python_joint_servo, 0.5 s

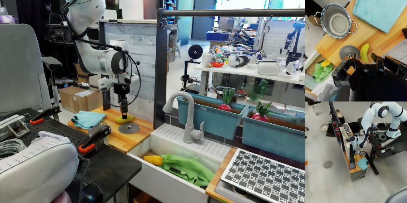R joints -1 58 8 -95 -17 152 57, 632 92 46, -1 -1 -100, 61 79 -1, 59. Camera 18 -554 497, 73 56 -40, 61 -80 0
arm.servo_j([-0.013, 1.014, 0.148, -1.664, -0.296, 2.661, 0.996])
arm.gripper.move(0.059)

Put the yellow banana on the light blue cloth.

arm.servo_j([-0.002, 1.090, 0.138, -1.608, -0.295, 2.693, 1.003])
arm.gripper.move(0.058)
